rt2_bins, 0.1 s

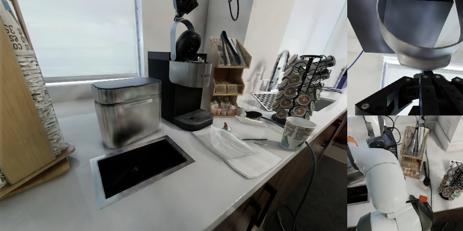R 835 83 452, 64 7 -76, -13 99 -2, 0. Camera 270 487 329, 74 -53 -42, -57 -82 4

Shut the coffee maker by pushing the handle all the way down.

0 122 127 129 129 131 128 255
